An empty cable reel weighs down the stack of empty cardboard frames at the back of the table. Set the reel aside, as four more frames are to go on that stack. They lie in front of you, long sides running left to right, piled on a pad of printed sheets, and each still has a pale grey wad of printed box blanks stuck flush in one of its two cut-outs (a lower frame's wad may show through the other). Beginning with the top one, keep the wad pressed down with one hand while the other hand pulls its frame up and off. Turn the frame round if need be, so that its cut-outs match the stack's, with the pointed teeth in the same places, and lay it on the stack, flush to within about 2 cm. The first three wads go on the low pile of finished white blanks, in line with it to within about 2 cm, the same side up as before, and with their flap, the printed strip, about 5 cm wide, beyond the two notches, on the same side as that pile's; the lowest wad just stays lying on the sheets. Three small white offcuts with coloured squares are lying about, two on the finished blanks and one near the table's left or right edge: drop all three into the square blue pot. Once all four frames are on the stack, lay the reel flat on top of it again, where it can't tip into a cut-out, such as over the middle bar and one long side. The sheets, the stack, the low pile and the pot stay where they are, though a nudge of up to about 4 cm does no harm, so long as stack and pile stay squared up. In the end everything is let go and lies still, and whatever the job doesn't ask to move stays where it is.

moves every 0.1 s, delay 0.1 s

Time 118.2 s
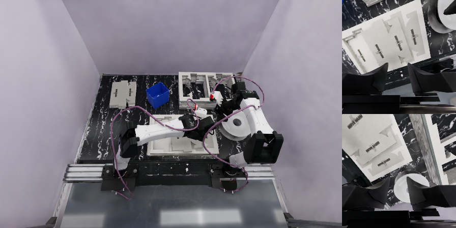C558 R568694368455586524546500589054 L531698340518583552595498470062

R511502502498508496500 L511542494495475505500
R509502503499506496500 L506537494496478505500
R509501504500505497500 L498526494497483505500
R509501504500505497500 L494517496498487505500
R508501504500504497500 L490508497499492506500
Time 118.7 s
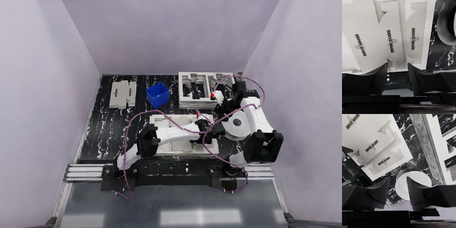C558 R570694368457588523550502586054 L540713339505587549600497495062

R506501504501503498500 L488505497500495506500
R503500504 L486505497500497507500
R501500504 L485506497500498507500
R500500504 L486506497500499507500
R499500504 L486506497500500507500
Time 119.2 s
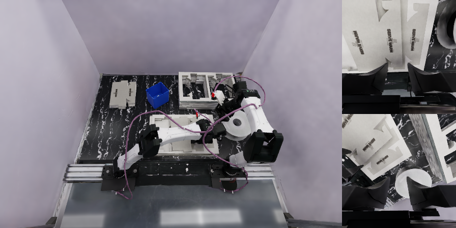C558 R572695368460589524553501585054 L541713339504587548600495500062

R499500502 L487505497500500507500
L489505498500500506500
L492504499501500505500
L495504500
L498503501
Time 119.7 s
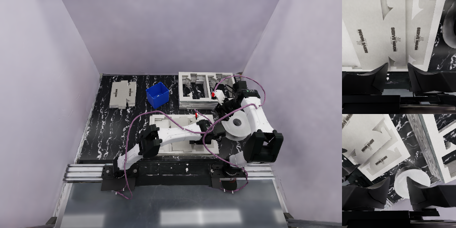C558 R572694369460588525553500585054 L538713338499588548600501501062

hold
hold
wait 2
L505507499500498499500
L509515498500496499500
L510520498500496499500
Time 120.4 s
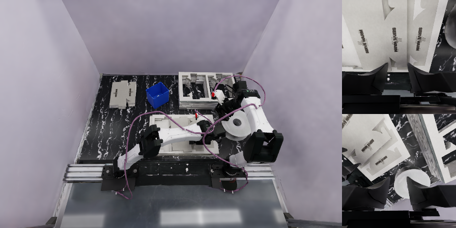C558 R572694369460588525553500585054 L538715338497587549600502501062

L511521498500496498500
L510514500500498496500
L509510501500498495500
L507509501500499496500
L505508501
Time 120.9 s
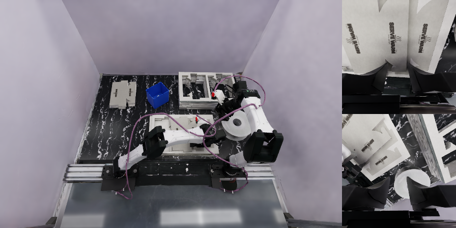C558 R572694369460588525553500585054 L539723337494587548600504504062

L505505501
L504504500
L502503500
L501504500
L501503500
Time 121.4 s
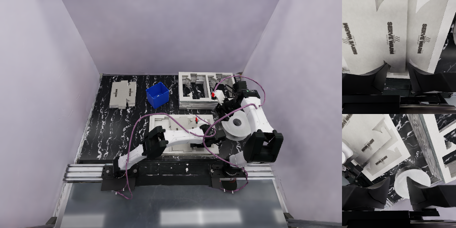C558 R572695369460588525553500585054 L540724337496587549600503505062

L501503500
L501502500
hold
hold
hold
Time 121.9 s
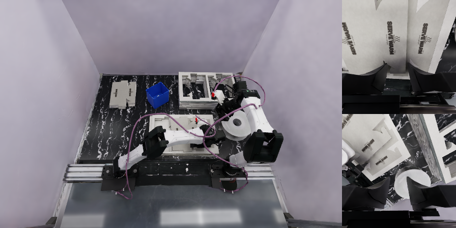C558 R572695369460588525553500585054 L540724337495587549600503505062

hold
hold
hold
L501499499500500499460
L501499499500500499460
L500500499499500500460
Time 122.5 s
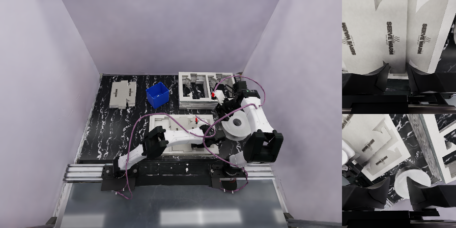C558 R572695369460588525553500585054 L540724337496587549600501505046

L499501499499500501463
L499501498499500501463
L499501498499500501463
L499492498500500501490
L499484499502500501490
L500466499505500501490
L500449499508500501490
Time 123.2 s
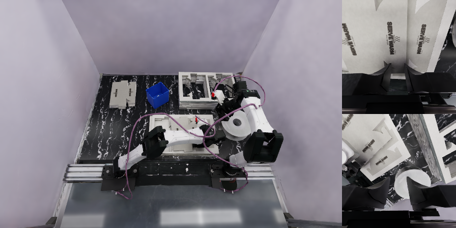C558 R572695369460588525553500585054 L541724337496587549600501506038

L500443500509501501490
L497443502511501501490
L491458506510501503490
L487474509510500505490
L488483511509500505490
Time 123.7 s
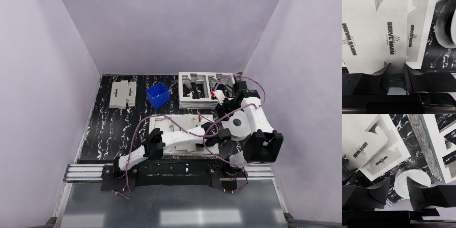C558 R572695369460588525553500585054 L543711334499586550600498505038

L491484511509500504490
L494483512509501502490
L495482512509501502490
L496482511509501501490
L497483510508501500490
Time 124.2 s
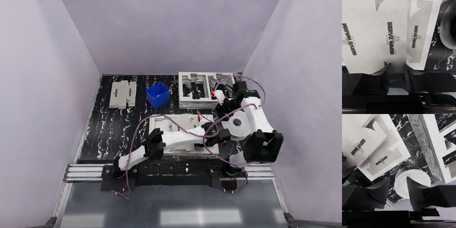C558 R572695369460588525553500585054 L541711335496585552600501506038

L498488507506501501490
L498492504504501500490
L499493501
L500497500
L500498499
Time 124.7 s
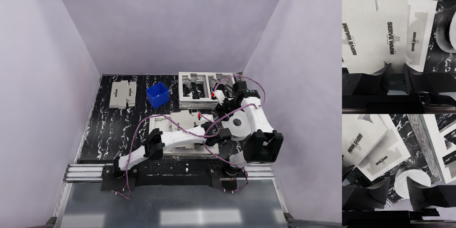C558 R572695369460588525553500585054 L541708337495582557600502506038

L500498499
L500498499
L501497499
L501496500
L501496500
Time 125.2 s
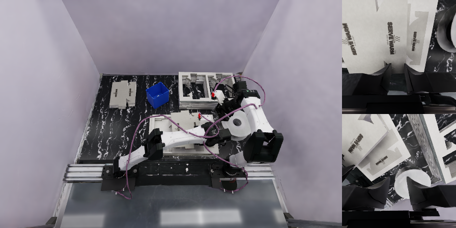C558 R572695369460588525553500585054 L541708337495582557600502505038

L501497500
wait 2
L501502499
L501502499
L501502499
hold
L494493504
L488483509
L475465519
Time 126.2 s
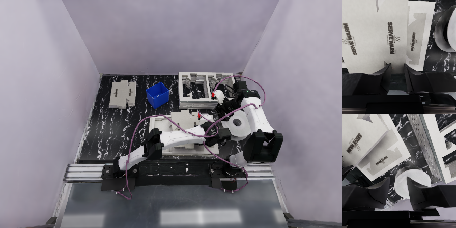C558 R572695369460588525553500585054 L541707337497582558600501505038

L464448526
L452437535
L446435538500499501490
L443445539
L443456539
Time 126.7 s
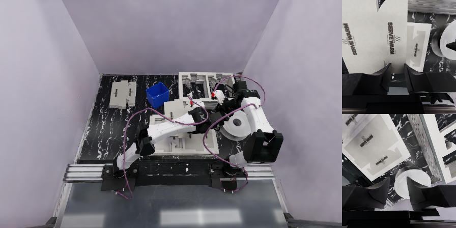C558 R572695369460588525553500585054 L528689348497581559600499507038

L441469541499502502490
L438479542499502502490
L441488544
L447491547500503498490
L452495550501504497490
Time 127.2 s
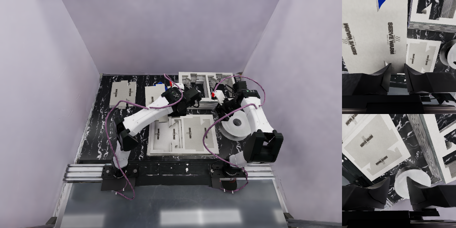C558 R572695369460588525553500585054 L502675364492580559599503510038

L454498551501505496490
L456500552502506496490
L457501553503506495490
L459502554504507494490
L460502555505507494490
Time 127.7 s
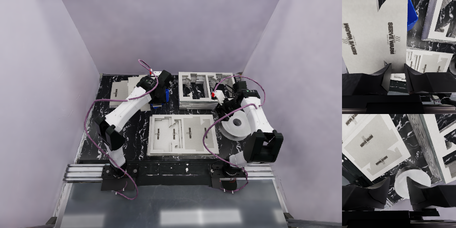C558 R572695369460588525553500585054 L477675381489581558599505512038

L462504555505507494490
L463505555506507494490
L465509554507508493490
L466513555508508494490
L469519555508508494490
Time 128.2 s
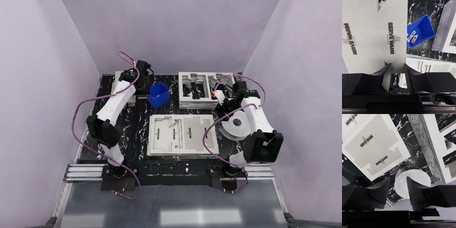C558 R572695369460588525553500585054 L456677397490582557599504512038

L471522556509507494490
L476530557509507494490
L478539556508507495490
L480545554508507495490
L481546553509506495490
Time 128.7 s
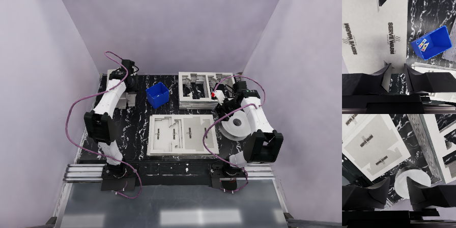C558 R572695369460588525553500585054 L440687408491581558599504511038

L483544552510506494490
L483542551511505494490
L490542545511505494490
L496543539511505495490
L503543532509505495490
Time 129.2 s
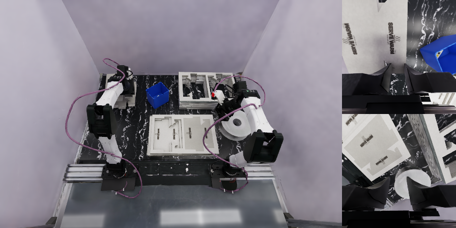C558 R572695369460588525553500585054 L430704416492582556599504510038

L506541528508505495490
L506536526507504495490
L505531523507503495490
L504525521506502495490
L503522519506502495490
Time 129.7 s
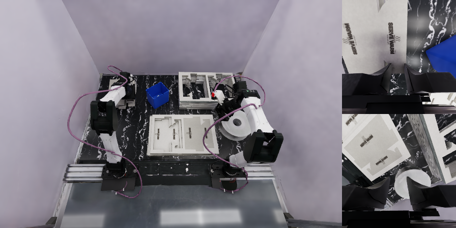C558 R572695369460588525553500585054 L430718417492584554600504508038

L503519517505502495490
L502518515505501496490
L502514515505501495490
L502512516506501495490
L502510517506501495490
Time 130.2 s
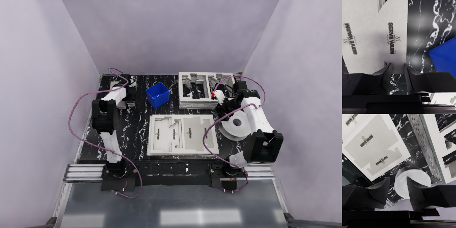C558 R572695369460588525553500585054 L430722417492585552600504508038

L502509517506501495490
L502509517506501495490
L502509517506501495490
L503507516506501496490
L503503515507501497490
L504500510505501498490
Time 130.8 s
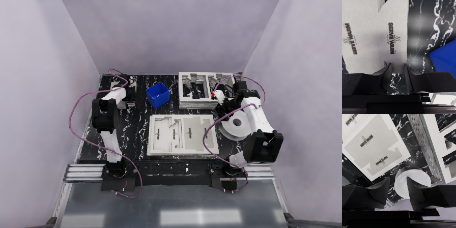C558 R572695369460588525553500585054 L430724419494584553600502508038

L503499508504501498490
L502498506503501499490
L502498505
L501498503
L500498501
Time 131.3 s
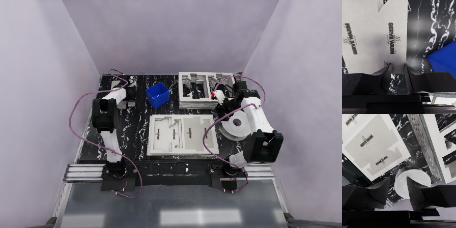C558 R572695369460588525553500585054 L430725421496583556600500507038

hold
hold
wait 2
L500499499500500500523
L500499499500500500523
L500499499500500500522
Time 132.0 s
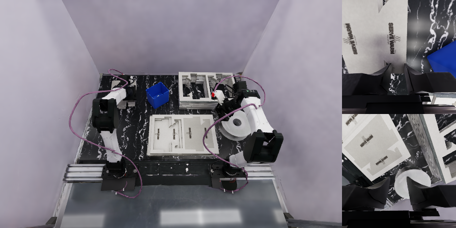C558 R572695369460588525553500585054 L430724422496582558600500507048

L500502495
L500504492496500500500
L500504492496500500500
L500504492496500500500
L500496492496499500500
L500488494497499500500
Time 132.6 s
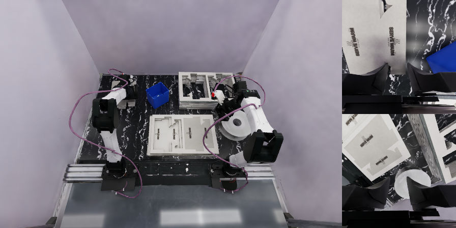C558 R572695369460588525553500585054 L430724423496581559600500506060

L500473496
L500456501
L514447492504502499470
L527445480506505499470
L545460457505508499478
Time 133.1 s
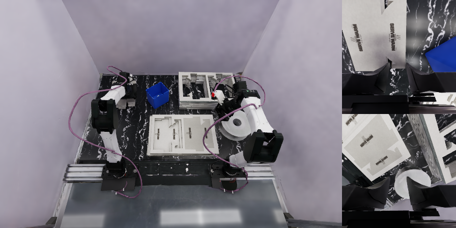C558 R572695369460588525553500585054 L431718420496583555600501506042

L560480441503511500500
L568499433501512500500
L567504437502511499500
L565501444504509498500
L564497448506508497500
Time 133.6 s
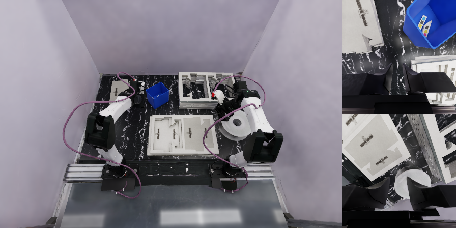C558 R572695369460588525553500585054 L452712395506583556599502487030

R488503503500497500500 L567496450507507497500
R477506506500494501500 L568497450507507497500
R455513511501488502500 L569499451506506497500
R439519517501485503500 L568501453505505497500
R429525522500484503500 L569501455505504497500
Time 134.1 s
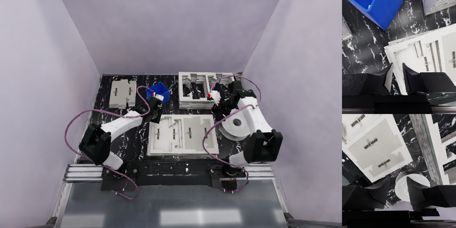C558 R564695369457588522545500589054 L479711371518580557595502468030

R426528525500484504500 L569501455504504497500
R425526528501485505500 L571503456504504497500
R424520531504485506500 L574503459504504497500
R422515534505484507500 L576498462504504496500
R422514533505484507500 L577496462505504496500
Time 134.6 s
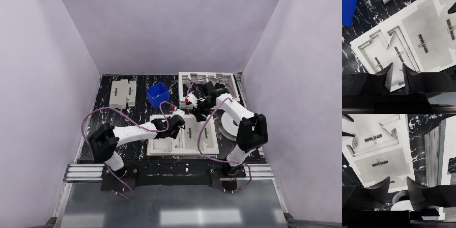C558 R536706374452587507521504598054 L506713350528578556588502453030

R431513529504486507500 L567496467504503496500
R440513524503488506500 L557499471503502497500
R457508518502491505500 L538500481
R467505515502493505500 L527499488502498499500
R479502511502496504500 L515499496502497499500
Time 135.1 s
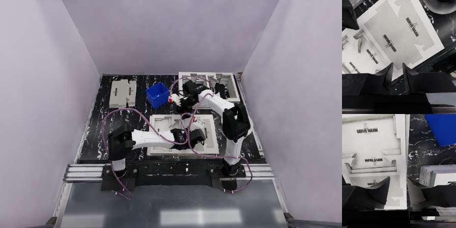C558 R515712381447585500504503600054 L529713336536576554583500444030

R487501508502497503500 L509499499502497500500
R490501507502498502500 L506500500502497500500
R491501507502498502500 L506500500502497500500
R491501507502498502500 L507499500
R491501508502498502500 L507499500
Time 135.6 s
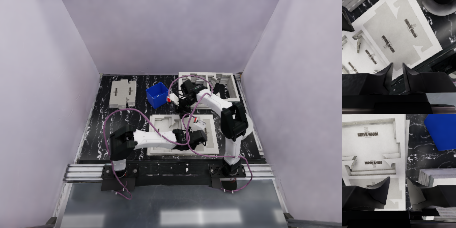C558 R513712382446584499503503600054 L530713336536575555584501445030

R492501506502498502500 L506500499
R494501504 L503500500
R497501502
hold
hold
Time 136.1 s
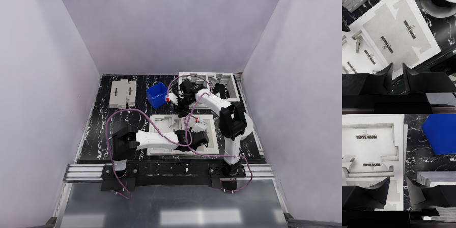C558 R510712384445583500501501600054 L532713336535574557585501447030

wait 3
R500509500 L503507506
R499518500500498500500 L507513513
R499526499 L512520520
R500534496 L517523527
R502533494 L517520527
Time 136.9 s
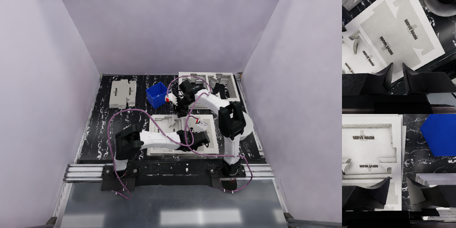C558 R509715385444583500500499600054 L533718338532575557585504448030

R501528496 L516516522500502496500
R501520497 L515512515500503496500
R502515497 L515510511500504496500
R502512496 L514509509499503496500
R503510495 L511511509499503497500
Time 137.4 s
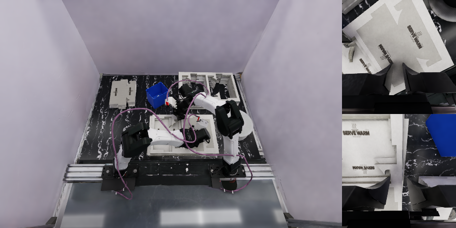C558 R509722385444583500499499600054 L536723344532574559586504449030

R503509494 L507511506498503498500
R504509493 L505510505498503498500
R504509493497499498500 L504510504498502498500
R504508493497499499500 L503510504498502499500
R503505495 L503510503498502499500
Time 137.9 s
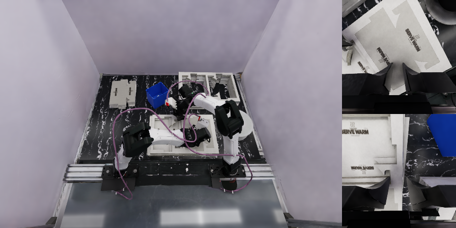C558 R509724385444583500499500600054 L537724345534574559585503448030

R502502496 L502510503498502499500
R502500498 L502509502
L501509502
L500509501
L500509501
